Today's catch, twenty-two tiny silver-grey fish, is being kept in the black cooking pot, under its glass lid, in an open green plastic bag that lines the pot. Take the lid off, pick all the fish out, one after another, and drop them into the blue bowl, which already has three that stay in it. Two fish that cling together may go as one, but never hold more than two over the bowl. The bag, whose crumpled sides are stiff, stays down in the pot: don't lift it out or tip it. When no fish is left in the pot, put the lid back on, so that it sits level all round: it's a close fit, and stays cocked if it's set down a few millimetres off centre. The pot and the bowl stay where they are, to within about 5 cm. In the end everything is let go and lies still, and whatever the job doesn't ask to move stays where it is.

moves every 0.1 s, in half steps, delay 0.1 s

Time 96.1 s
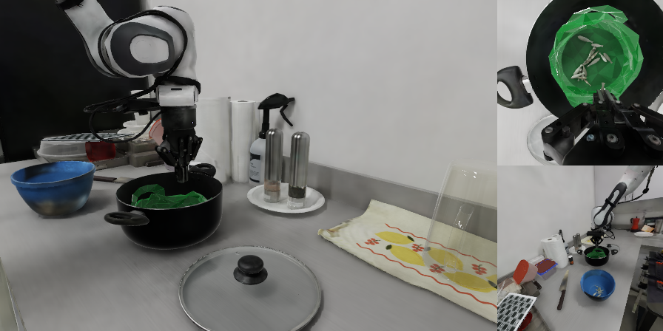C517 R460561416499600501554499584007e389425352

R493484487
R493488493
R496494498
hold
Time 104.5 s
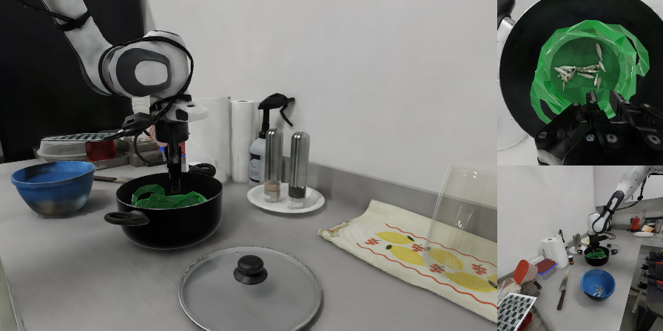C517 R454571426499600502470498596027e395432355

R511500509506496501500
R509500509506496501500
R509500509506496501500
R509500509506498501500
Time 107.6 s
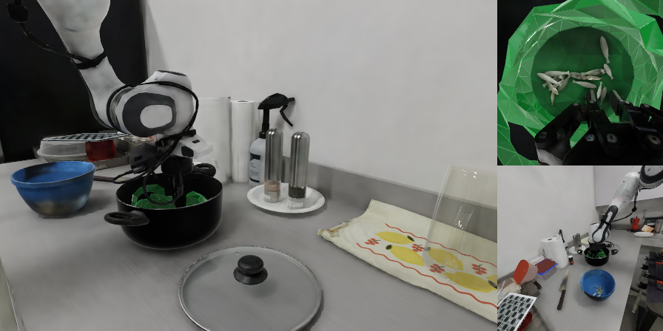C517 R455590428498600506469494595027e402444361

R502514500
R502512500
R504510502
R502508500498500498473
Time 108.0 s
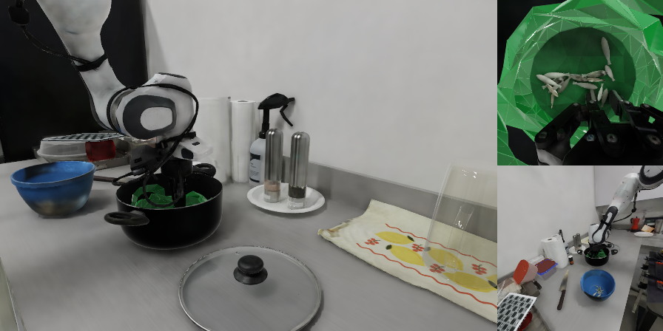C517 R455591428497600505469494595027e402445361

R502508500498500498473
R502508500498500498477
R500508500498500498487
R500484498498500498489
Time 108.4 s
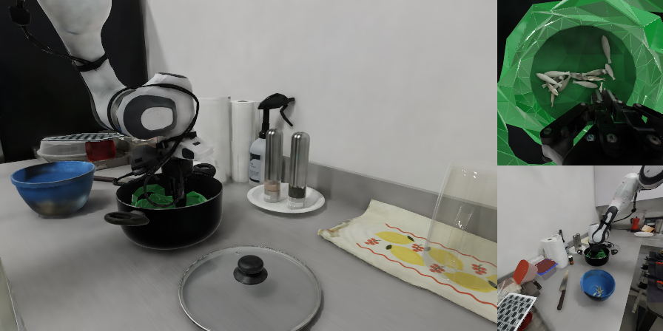C517 R455591428498600505469494595011e402445361

R502458498498500498490
R506424497496500498490
R510394497
R513362495492502499490
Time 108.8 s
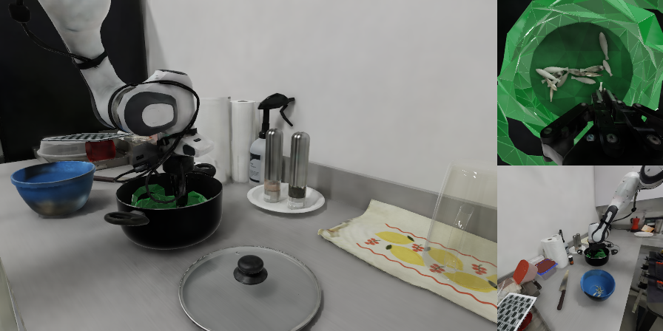C517 R457586430499600506469494595010e401442361

R515344492490502499490
R513348489490502499490
R509360489490502499490
R500406486490502499490
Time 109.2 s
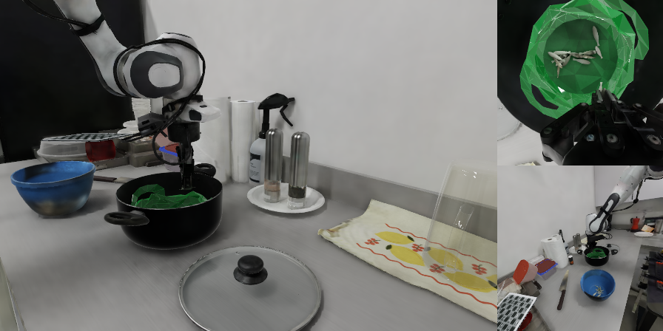C517 R461566431500600503468497595010e396435357

R494446485492502501490
R490478485494504501490
R490492485496504502490
R492494485
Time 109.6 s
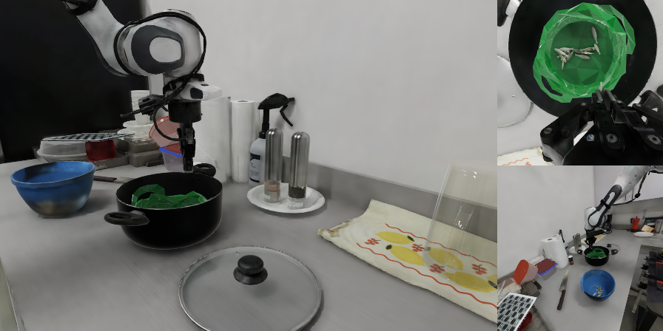C517 R461560431501600502468499595010e394431355

R490494485
R493492487
R493492491
R495490492
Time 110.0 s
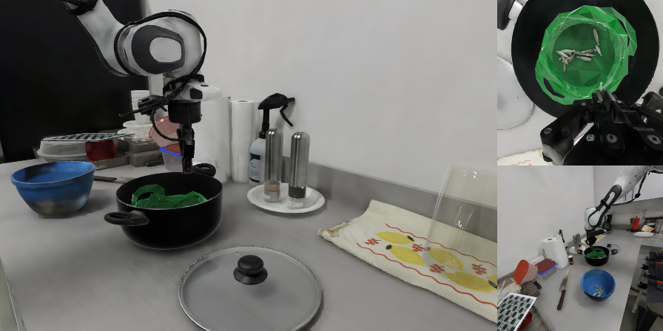C517 R461561430499600500470500595010e394431355

R495492494
R496494496
R498496496
hold
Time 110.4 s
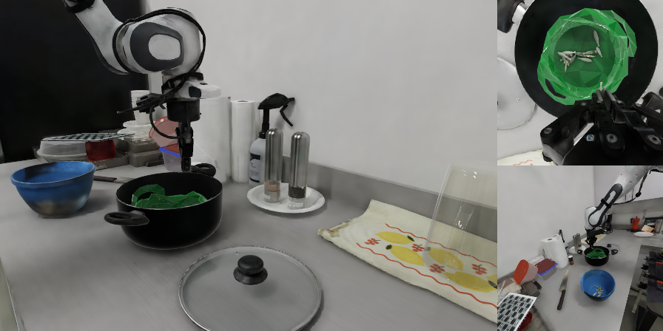C517 R460559429499600500470500595010e393430355

hold
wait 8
R477502507
R451502509500502500490
R423502514500504500490
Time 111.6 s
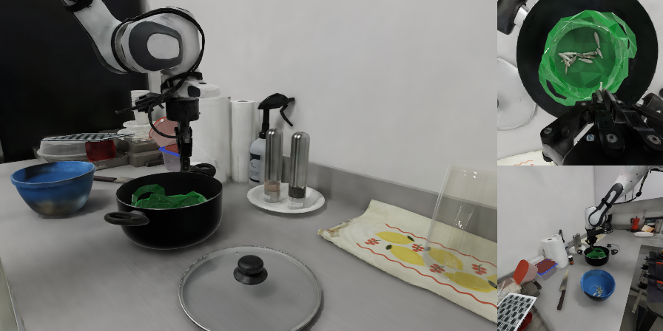C517 R459560429499600499470500595010e392429355

R401498519500506498490
R394494522502506498490
R393492518502506498490
R397490515504506498490
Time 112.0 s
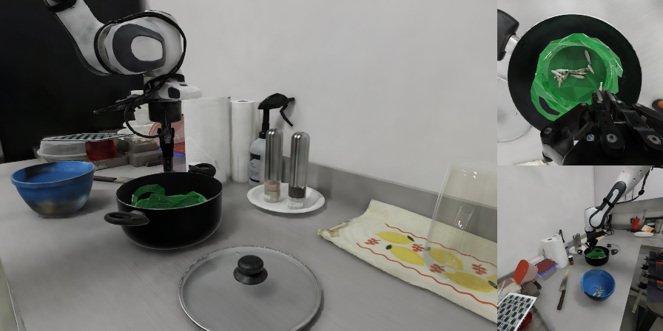C517 R445561432499600498473501596010e388427355

R399490511504506498490
R401492511504506498490
R399492511504508498491
R399492513504508498491
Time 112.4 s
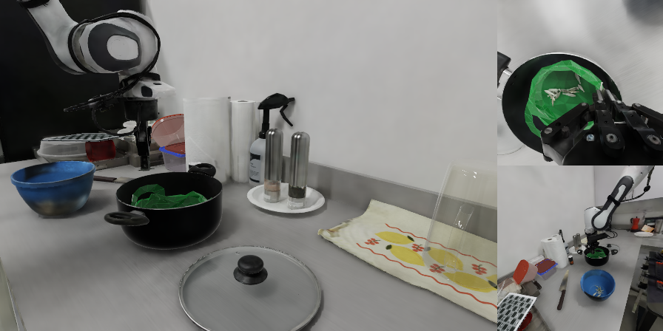C517 R430560434499600498476501597009e382423355

R399492513504508498491
R401492513504506498491
R401492515504506498491
R403492515504506498491
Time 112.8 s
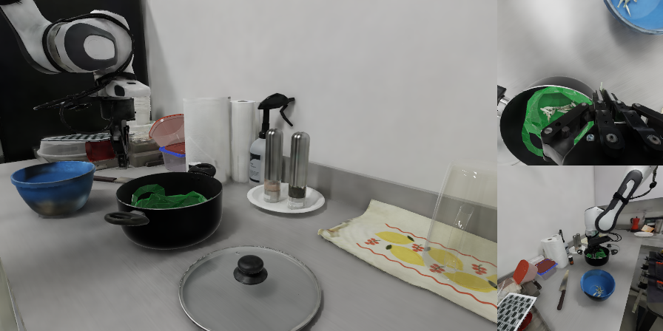C517 R416560436499600498479502598009e377421355

R401492515504506498491
R401492515504508498491
R401492515504508500491
R403494517504508500491
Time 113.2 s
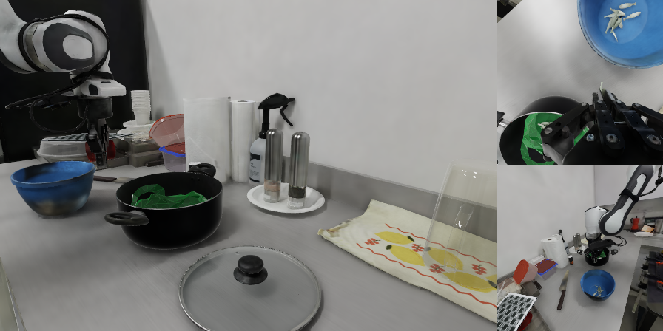C517 R401560438499600498482502598009e372419355

R403494517504506500491
R405502516504506498491
R405508516504506498491
R411526516504508500491
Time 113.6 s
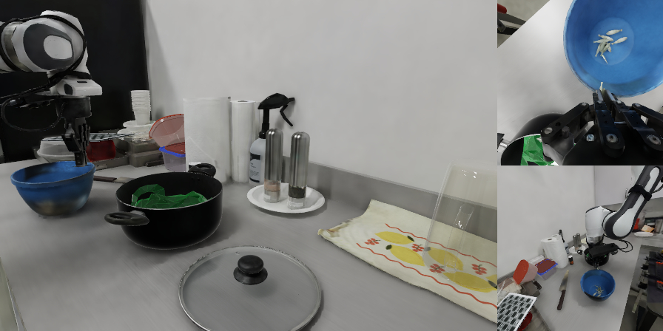C517 R387561440500600498485502599009e367418356

R417540517504508500491
R429560516504508500491
R440578519504506500491
R454590517502506500492
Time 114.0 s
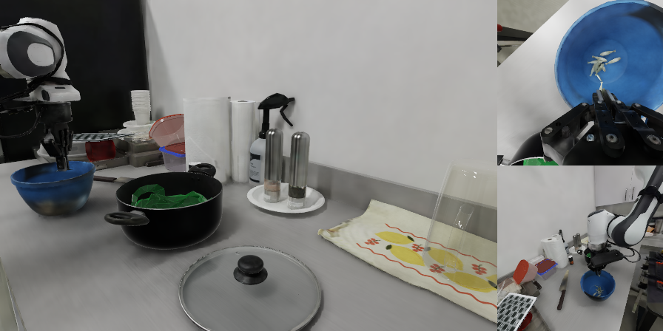C517 R376566440500600498488502599008e365420359

R464596518502506500492
R482568518502506500492
R492540521
R511492523504504498515
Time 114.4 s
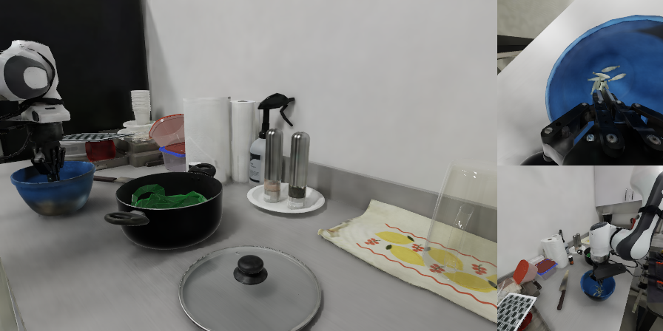C517 R371577439499600498490502600008e364424365

R522454522504504498515
R534430516504506496514
R543414503502506496505
R555412492500508496493
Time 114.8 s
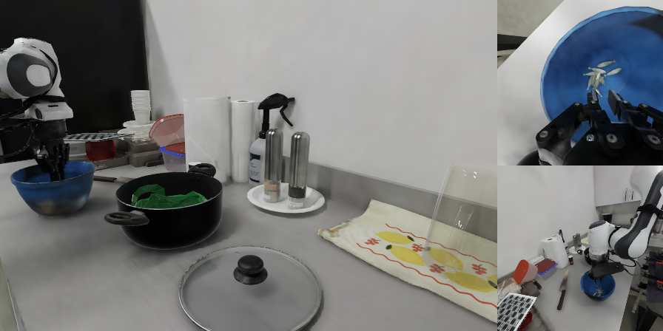C517 R374571442501600500492501600023e364422363

R564418481498508496493
R573436472498506496493
R579454465498504498500
R582472461498504498500
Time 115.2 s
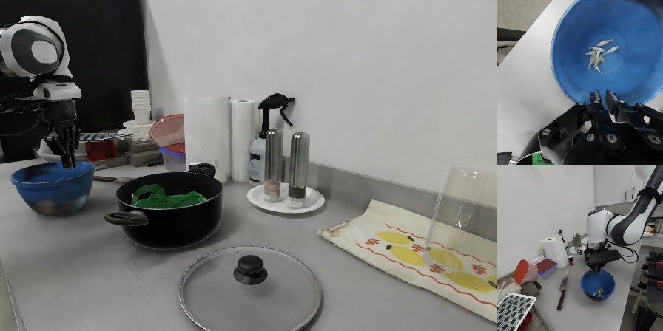C517 R384562440504600499497501600016e365418357

R584484459
R586492460496502498500
R584494461496502498500
R585494465
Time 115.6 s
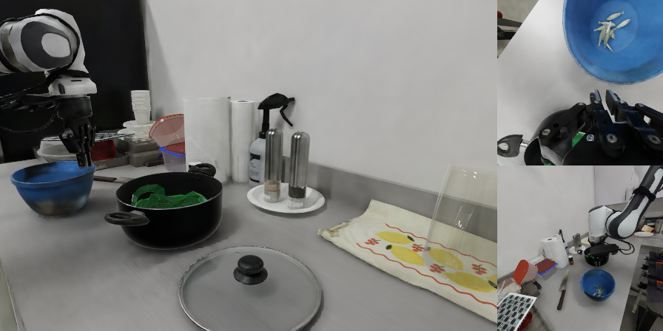C517 R399560434506600498501502600016e367417353

R587494464498500496500
R589492466498500496500
R589492468498502496500
R590492472
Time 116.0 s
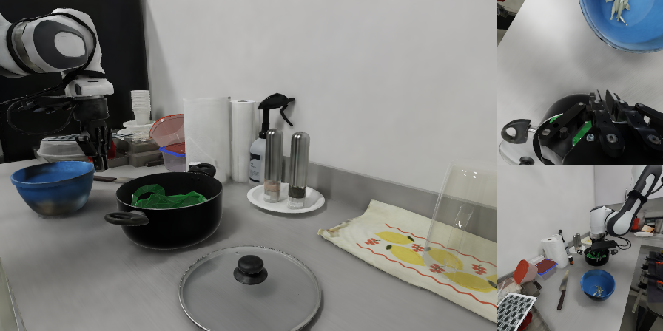C517 R411560428508600496504504600016e370417352

R592492474500500496500
R594492476500500496500
R594496478500500496500
R594498480500500496500
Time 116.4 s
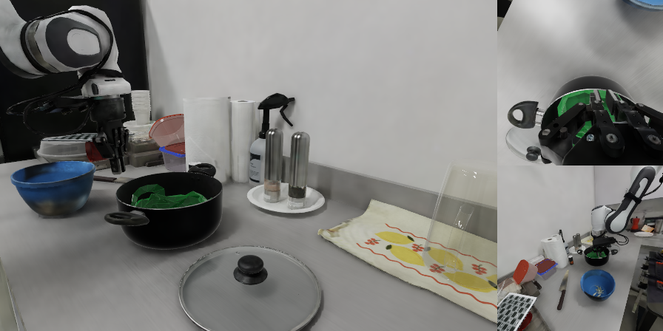C517 R424559422509599495507504600016e373417350

R594500480500500496500
R597508481498500496500
R599514483498500496500
R597526483498500496500
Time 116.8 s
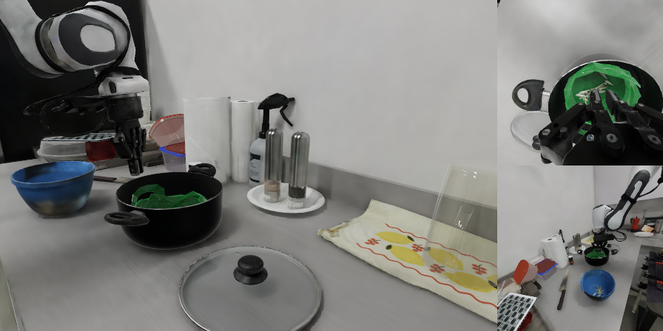C517 R436558418511599495510504599016e376418350

R595536486498500496500
R570532494
R564538501500498498500
R557540504
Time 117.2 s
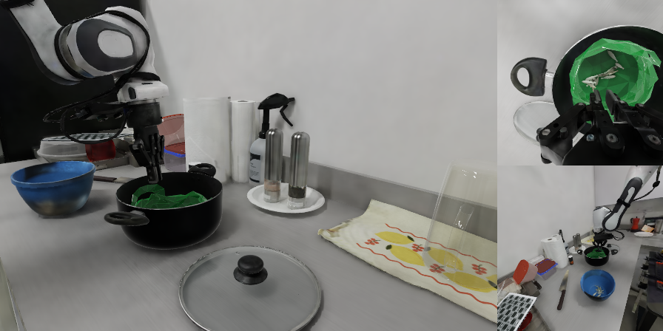C517 R447562413512599492513506599016e381421351

R557540504502498496500
R549534507
R543532507
R537528508
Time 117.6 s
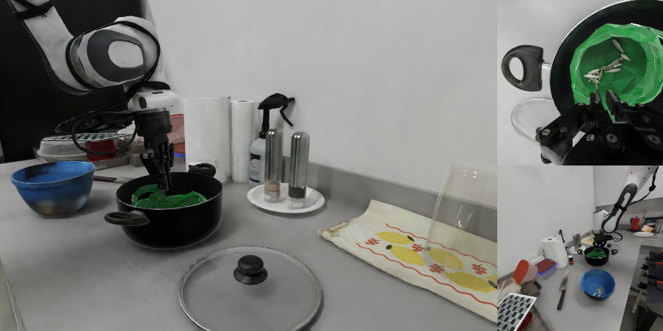C517 R453566411513599492515506599016e384423354

R535524508
R535522508502496498500
R535522508
R533522508
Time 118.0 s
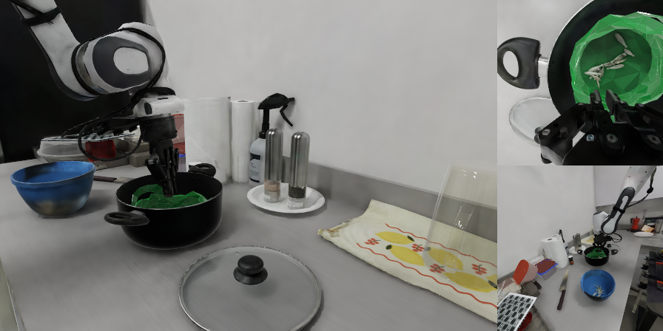C517 R455568410513599492515506599016e386425355

R531522509
R529520509
R525516511
R521514512
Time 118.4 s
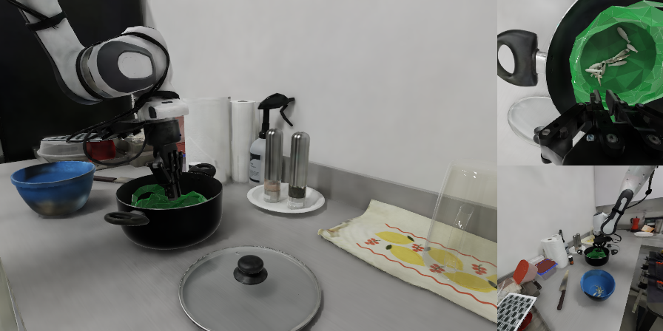C517 R457570410514599492516506599016e387426355

R518510514
R515510512
R515508512
R515510512
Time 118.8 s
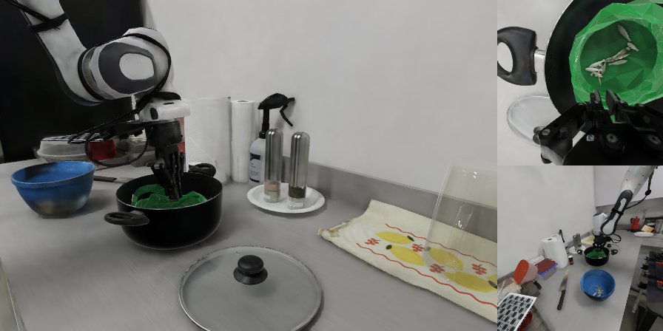C517 R458570410514599492515506599016e388427356

R513508511
R509508507
R505506506
hold
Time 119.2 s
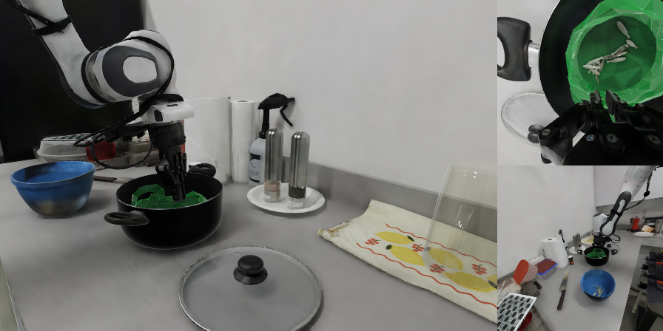C517 R460571411515599493513505599016e388428357

hold
R496496500
R496496500
R496496500
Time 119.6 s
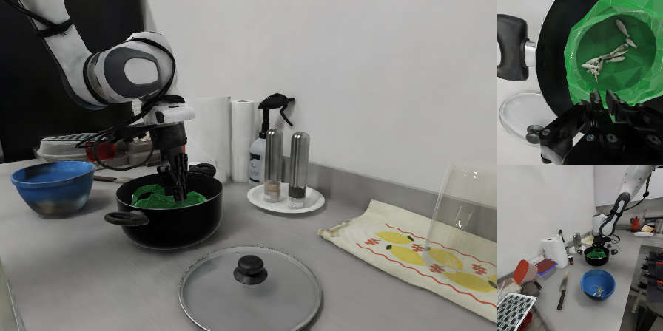C517 R460571411515599493513505599016e389429357

R496496498
R496496498
R496496498
R496496498
R496496498
R498520498502502496500
R500542496503502494500
R501568494505502489500
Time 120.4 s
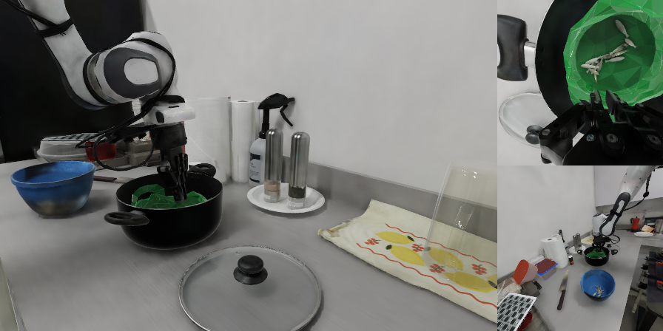C517 R460572412515599494513504599016e389429357

R505590489507502487500
R509598491503502490500
R511598493501502492500
R512570497499502494500
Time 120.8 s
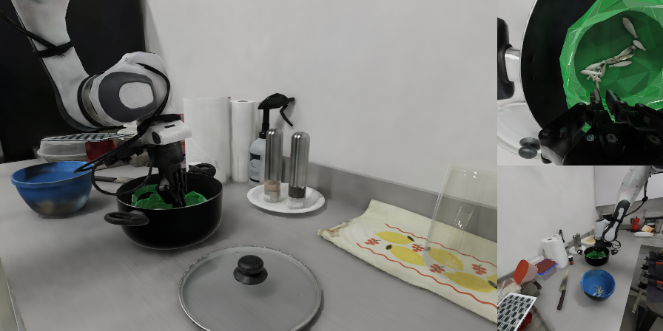C517 R460584410518598497513500599016e391434362

R514542502499502494500
R515520506499502494500
R513508507
R511506505
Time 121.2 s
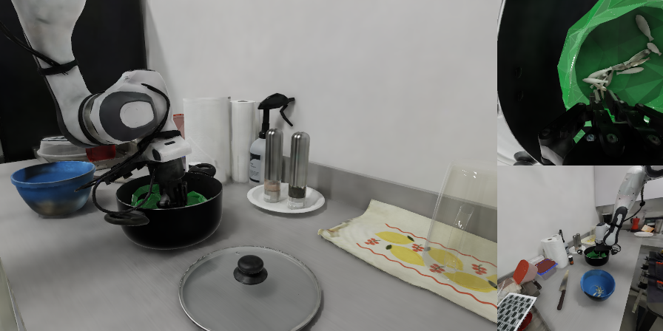C517 R461588410519598498513500599016e393438364

R508508503
R506512501
R504516502
R502518502
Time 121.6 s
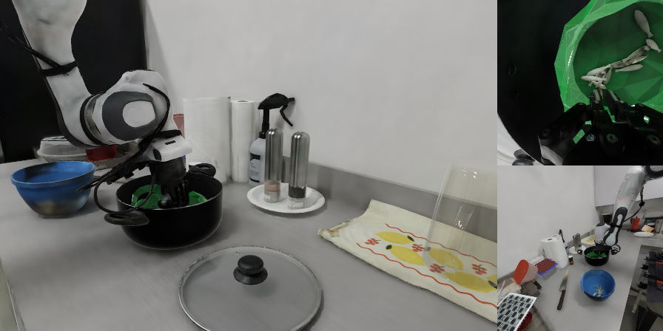C517 R461589410520598497514500599016e393439365

R502516500
R502514500
R502514500
R502510500
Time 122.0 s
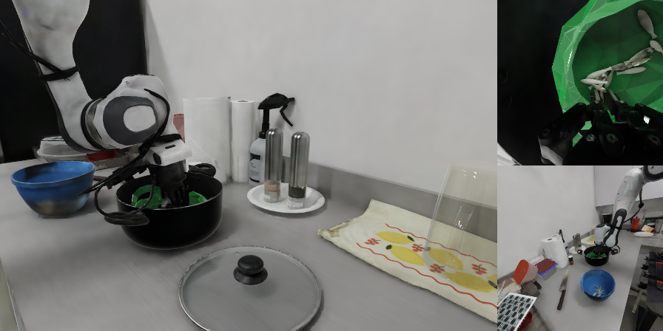C517 R461591410521598497514500599016e393440366

R502508500
R502506498498502500484
R502506498498502500484
R500506498498500500488
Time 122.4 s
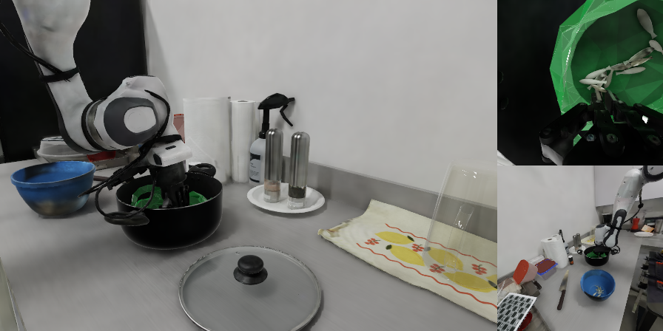C517 R462591411521598497514500599008e394441366

R500506496
R494482497
R490456497
R484422500499500508498
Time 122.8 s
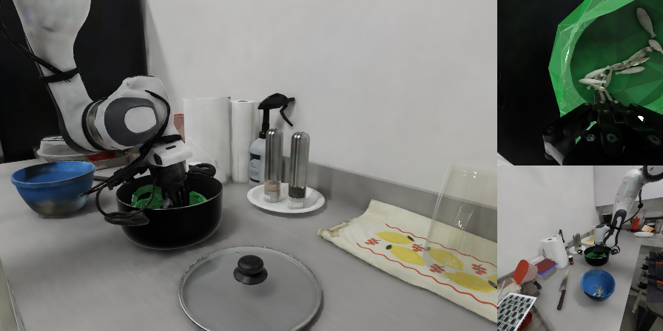C517 R462591411521598497514500599002e393439365

R480390502500502518498
R487360507503502526498
R495342513506500534498
R505344513508498533498
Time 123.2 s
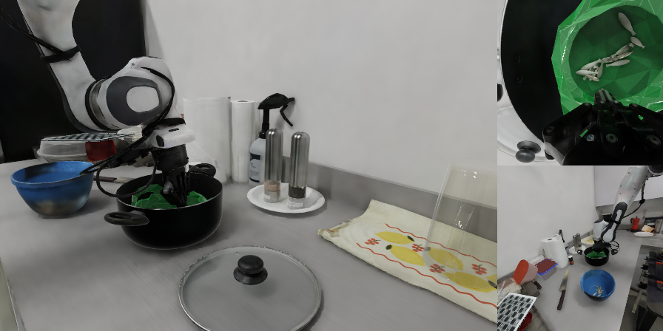C517 R462580413516599496516501599002e392434361

R509356513508496533498
R499404510507494523498
R489446509506494517498
R481478506503494512498
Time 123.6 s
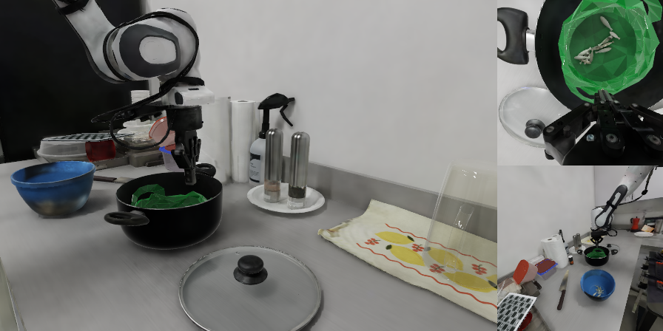C517 R466560414504600498517501599002e392427351

R478492504503494510498
R480492504503496510498
R484492504503496508498
R488490501503496506498
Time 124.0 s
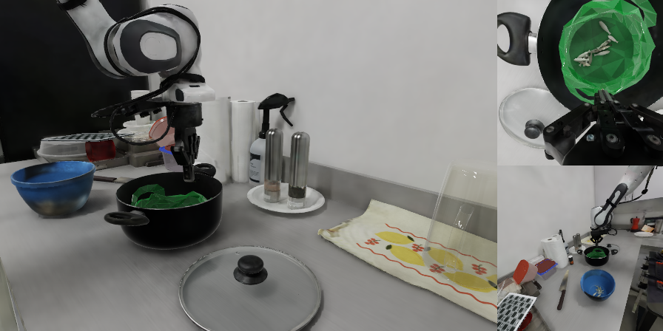C517 R464561415501600499515501599002e392426350

R494490501
R498490498
R498490498
R498492498
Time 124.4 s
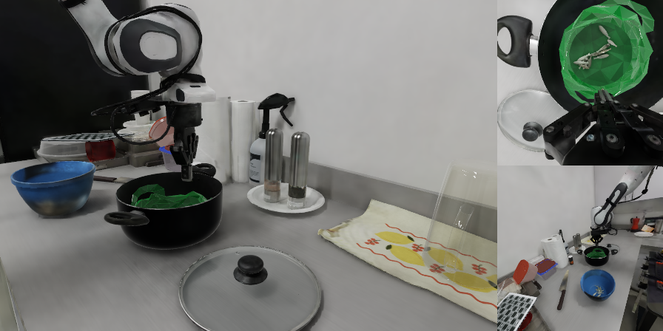C517 R463560415500600499514501599002e392426350

R498496500
hold
hold
R498504498
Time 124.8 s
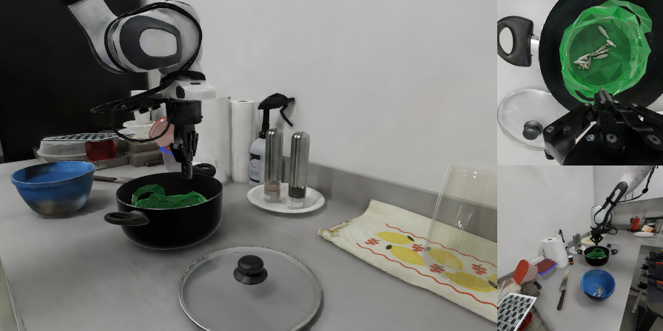C517 R463559415500600500514500599002e392426349

R498504498
R498504498
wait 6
R477500509
R451500515
R426498524
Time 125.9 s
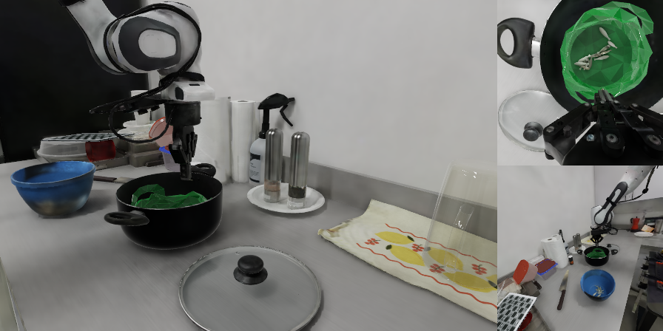C517 R461560415499600499513501599002e391425350

R410496528
R407492528
R406492524
R410490522
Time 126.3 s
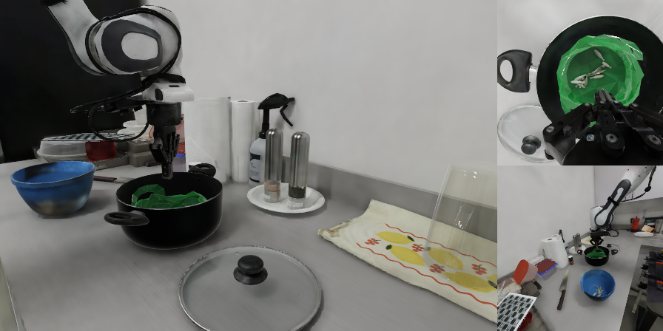C517 R449561420498600499513501599002e387424351

R412490522
R412492522
R412492522
R412492522
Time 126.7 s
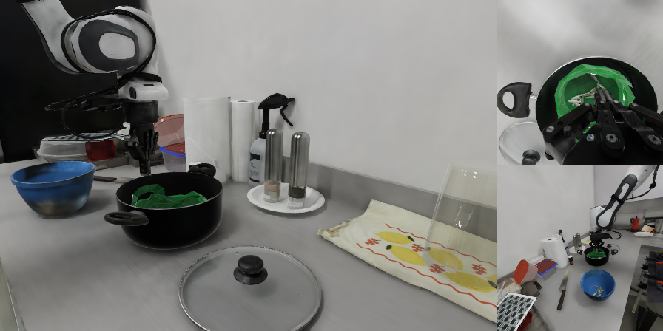C517 R433560424498600499514501599002e381421351

R414492521
R416492521
R416492523
R416492523
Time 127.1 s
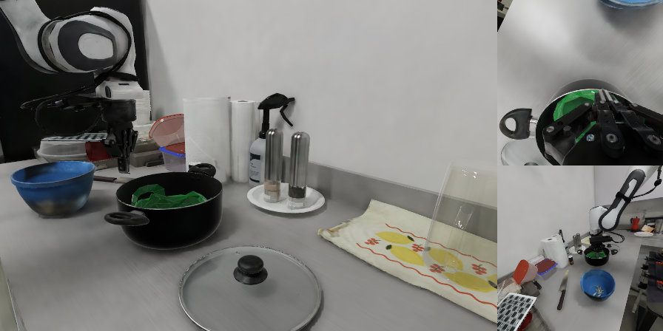C517 R419560428498600499514502599002e377419351

R416492525
R416492525
R416492525
R416492525
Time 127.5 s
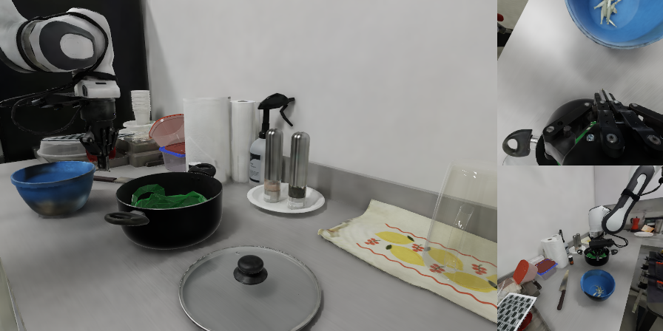C517 R406560432498600498514502599002e372418352

R416492527
R416494527
R416494527
R418502527
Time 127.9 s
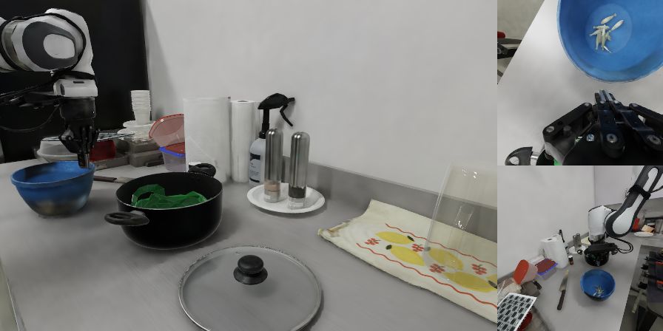C517 R392560435498600498514502599002e368417353

R419510529
R427526528
R431542528
R443566526
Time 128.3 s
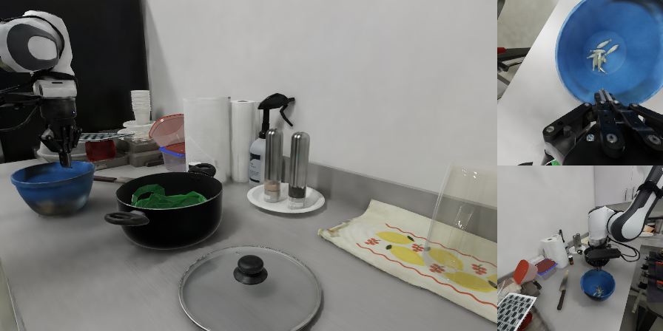C517 R379562438499600498514502599002e365418356

R450582526
R464592524502500498498
R475596525
R491568525
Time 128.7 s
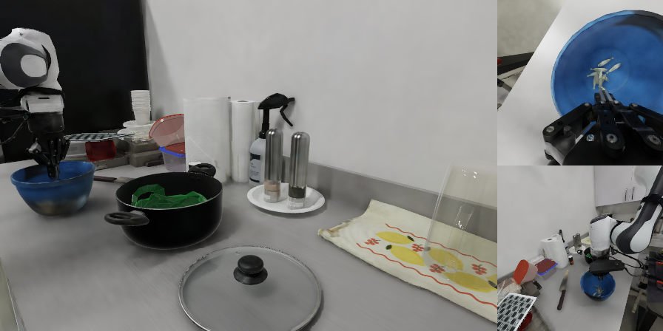C517 R371573439498600498513502599002e364422362

R503542526
R517494524504500498528
R526458521504500500528
R538432514504500502525
